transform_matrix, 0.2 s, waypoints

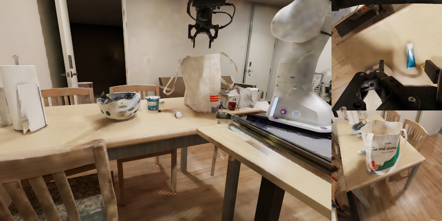R 332 184 373, -5 6 -100, 52 85 3, 71. Camera -368 698 287, 88 -40 -26, -42 -91 0
matrix: -0.850 0.524 -0.049 0.332 0.521 0.851 0.062 0.184 0.075 0.027 -0.997 0.373; gripper: 0.071

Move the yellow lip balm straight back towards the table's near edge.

matrix: -0.689 0.724 0.015 0.380 0.724 0.687 0.063 0.222 0.035 0.054 -0.998 0.317; gripper: 0.064
